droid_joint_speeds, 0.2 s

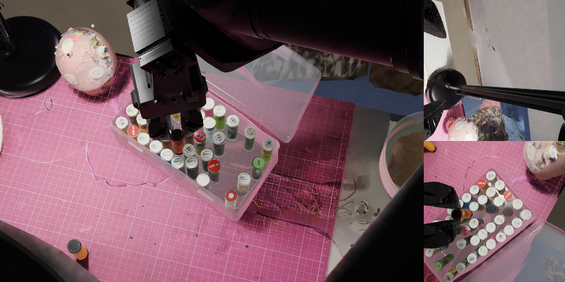R joints -87 -30 110 -98 -148 40 -58, 353 -66 99, 0 0 -100, 44 -90 0, 16. L joints 20 10 28 -154 -14 75 -55, 376 337 235, 78 -22 -59, -27 -96 0, 92. Camera 40 -198 865, 37 10 -92, 22 -98 -1

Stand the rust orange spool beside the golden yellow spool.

[-0.10, -0.05, -0.03, -0.09, -0.14, 0.03, -0.10, 0.90, 0.00, 0.00, 0.00, 0.00, 0.00, 0.00, 0.00, 0.00]
